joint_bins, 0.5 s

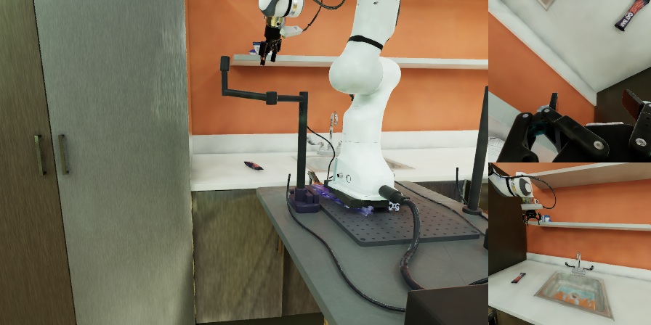R joints 29 -6 -12 -113 -4 130 -33, 602 178 466, 38 9 -92, -72 66 -23, 87. Camera -951 473 350, 97 -12 -22, -12 -99 0

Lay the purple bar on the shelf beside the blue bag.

128 143 133 108 122 162 159 253
